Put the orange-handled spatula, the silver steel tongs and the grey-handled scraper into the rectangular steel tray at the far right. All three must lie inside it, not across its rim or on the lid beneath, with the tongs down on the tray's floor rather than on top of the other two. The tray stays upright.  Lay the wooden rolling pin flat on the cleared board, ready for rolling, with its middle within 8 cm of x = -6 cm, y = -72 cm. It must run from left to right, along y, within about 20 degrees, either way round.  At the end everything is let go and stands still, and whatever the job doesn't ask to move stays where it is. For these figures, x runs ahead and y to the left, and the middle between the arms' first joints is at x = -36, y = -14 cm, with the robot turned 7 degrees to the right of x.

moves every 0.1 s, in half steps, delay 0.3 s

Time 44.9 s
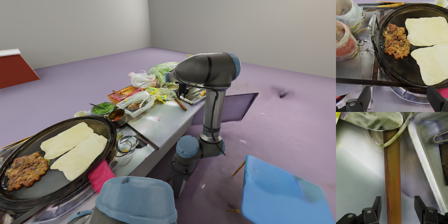C541 R532654477500600500592500540055 L345577262462587532566501575088

hold
R496512504
R494524508
R492534512
R492536509
R491534511497498500500
R493528507
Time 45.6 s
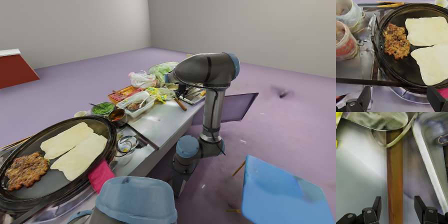C541 R531656477500600501591500541055 L345577262462587532566501575088

R497530505
R499532501
R500538500
R499538499
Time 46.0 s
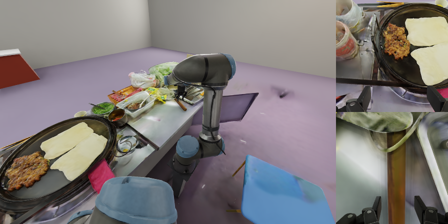C541 R530661479500600500591500541055 L345577262462587532566501575088

R499538499
R499538499
R500526500
R501518499
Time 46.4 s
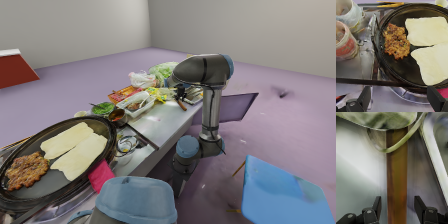C541 R530666479500600500591500542055 L345577262462587532566501575088

R501514499
R501512499500500500460
R501508499500500500460
R500504500500500500460
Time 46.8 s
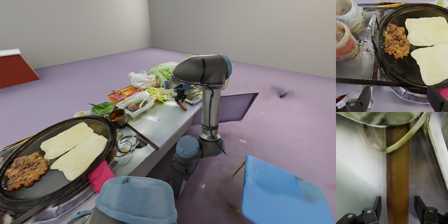C541 R530670479500600500591500542055 L345577262462587532566501575088

R500504500500500500461
R500504500500500500463
R500504500500500500463
R500504497500500500463
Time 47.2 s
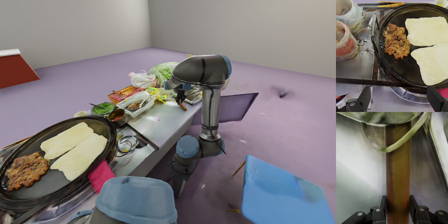C541 R530671479500600500591500542036 L345577262462587532566501575088

R500504497
R500504497
R500504497
R500504497
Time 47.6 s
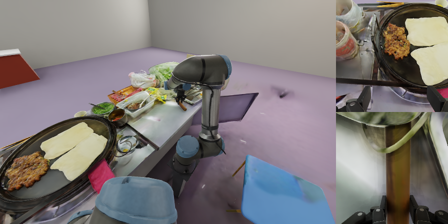C541 R530671479500600500591500542036 L345577262462587532566501575088

R506502486
R510502475
R515502465
R500500500
R500500500
R492500524
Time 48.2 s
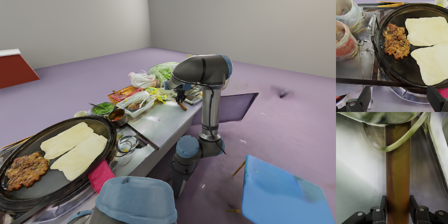C541 R530671479500600501591500542036 L345577262462587532566501575088

R500504494
hold
hold
R505498490
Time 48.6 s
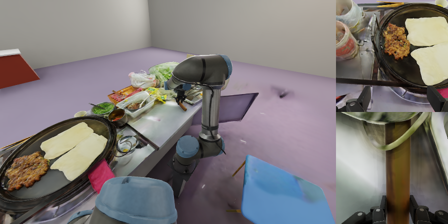C541 R530671478500600500591500542036 L345577262462587532566501575088

R511498479
R514498471
R516496470
R514496471
R517496471
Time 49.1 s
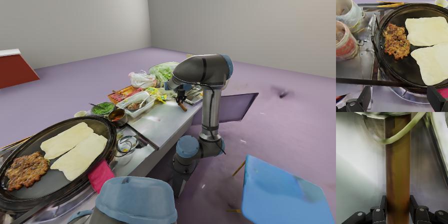C541 R531671476500600500591500542036 L345577262462587532566501575088

R517498471
R511496479
R511494479
R511492479
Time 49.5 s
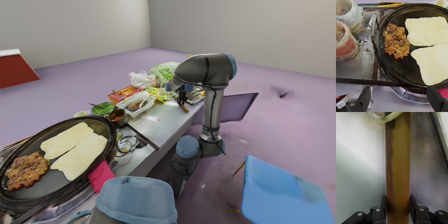C541 R533671471500600500591500542036 L345577262462587532566501575088

R514492471
R513492475
R496454469
R479414465
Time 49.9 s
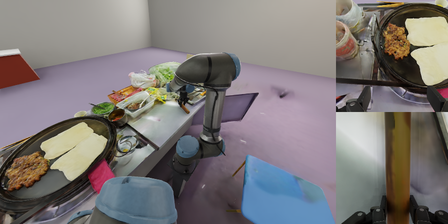C541 R535670466500600500591500542036 L345577262462587532566501575088

R478424472
R489466488
hold
hold
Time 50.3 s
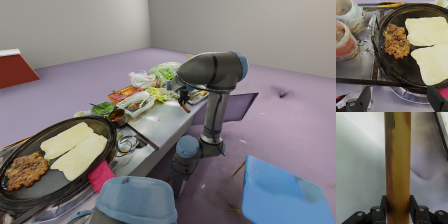C541 R534661461500600500591500542036 L345577262462587532566501575088

hold
R497500500
R492502497500506500490
R481502490500512500490
R470502484500518500490
R462500478500524500490
R455502473500528500490
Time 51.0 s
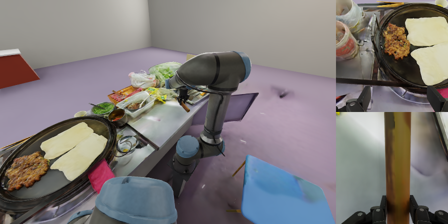C541 R533659460500600500592500540036 L345577262462587532566501575088

R449502467500534500490
R445502463503536500490
R443504457503538500490
R442504453501540499490
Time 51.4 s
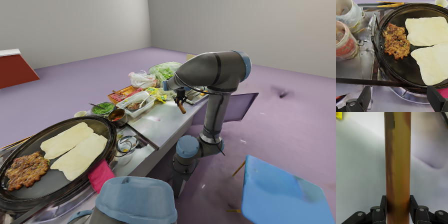C541 R527659456500600500596500528036 L345577262462587532566501575088

R442506453500542500490
R445506450500544500490
R448508450501542501490
R451506448500542500490
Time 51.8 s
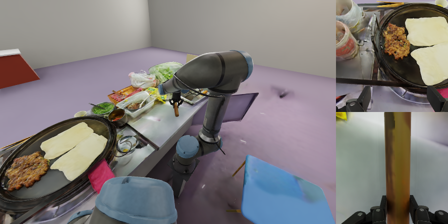C541 R515660448501600501600499501036 L345577262462587532566501575088

R455506449500540500490
R459506451499538501490
R463508455500536503490
R468508459500532500490
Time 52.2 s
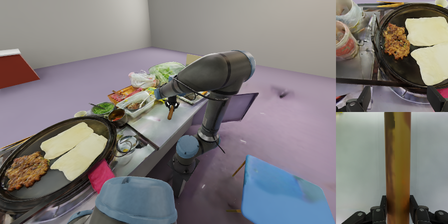C541 R507662440501600501598500478036 L345577262462587532566501575088

R474506465500528500490
R482504471500522500490
R487504479500516500490
R491502487500510500490
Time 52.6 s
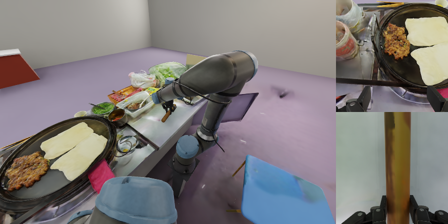C541 R500663431500600500589500454036 L345577262462587532566501575088

R496500496
hold
hold
hold
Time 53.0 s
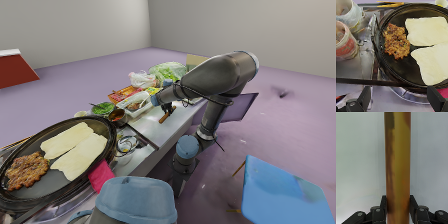C541 R497664427500600500584499446036 L345577262462587532566501575088

hold
R501512499
R501524499
R500534500
R500530500
R500524500
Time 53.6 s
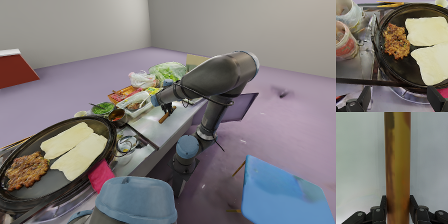C541 R497665427500600500584500446036 L345577262462587532566501575088

R501516499
R500512500
R500508500
R500506500500500500523
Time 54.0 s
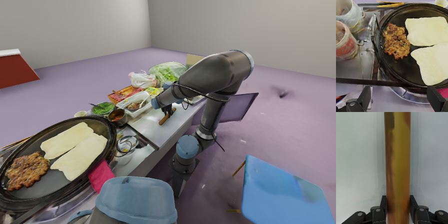C541 R497669427500600500584500446036 L345577262462587532566501575088

R501502499500500500523
R501502499500500500523
R500502500500500500518
hold
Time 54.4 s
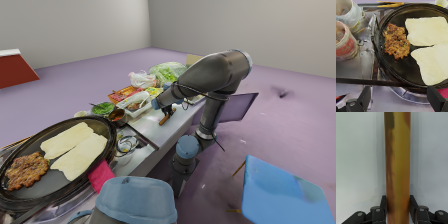C541 R497671427500600500584500446036 L345577262462587532566501575088

hold
hold
hold
hold
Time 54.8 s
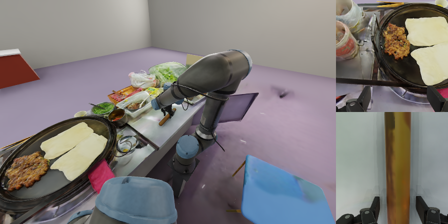C541 R497671427500600500584500446059 L345577262462587532566501575088

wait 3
R500464500500500500510
R500430500500500500510
R499386501500500500527
R499374501500500500519
R499362501500500500517
R500366500501500501505
R500414500
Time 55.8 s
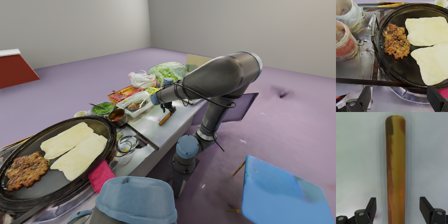C541 R497658427500600499584499446076 L345577262462587532566501575088

R499462501
hold
hold
hold
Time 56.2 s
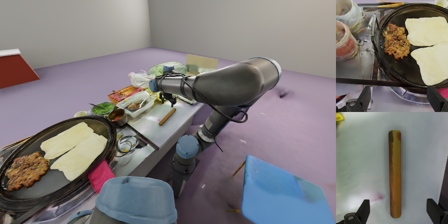C541 R497638427500600500584500445087 L345577262462587532566501575088

hold
hold
hold
hold
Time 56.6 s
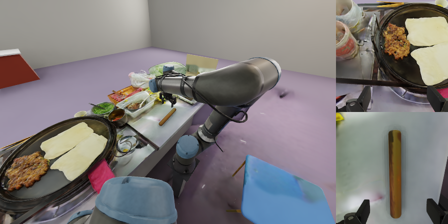C541 R497639427500600500584500445087 L345577262462587532566501575088

hold
hold
hold
hold
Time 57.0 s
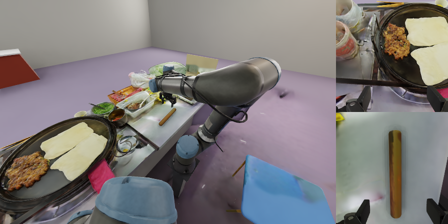C541 R497638427500600500584500445087 L345577262462587532566501575088

hold
hold
hold
hold
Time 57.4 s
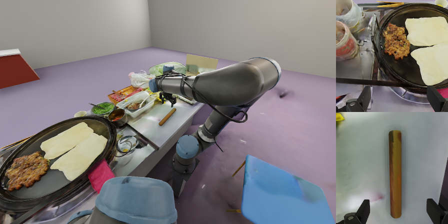C541 R497638427500600500584500445087 L345577262462587532566501575088

done
